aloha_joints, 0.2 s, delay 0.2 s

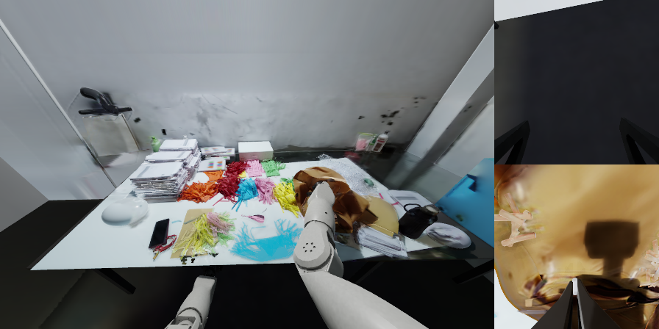R joints -50 16 -58 52 127 -54 69, 704 -368 37, -1 -10 -99, 10 -99 10, 4. L joints 18 5 -3 -20 -4 -13 -3, 594 292 -291, 77 8 -63, -3 -99 -16, 89. Torso joints -271. Base. Camera 153 61 775, 84 0 -55, 0 -100 0
[0.310, 0.081, -0.048, -0.349, -0.062, -0.224, -0.055, 0.99, -0.874, 0.272, -1.010, 0.905, 2.221, -0.950, 1.199, 0.05, -0.271, 0.000, 0.000, 0.000]

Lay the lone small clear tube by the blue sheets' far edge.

[0.310, 0.081, -0.048, -0.349, -0.062, -0.224, -0.055, 0.99, -0.874, 0.275, -1.010, 0.905, 2.221, -0.950, 1.200, 0.00, -0.271, 0.000, 0.000, 0.000]
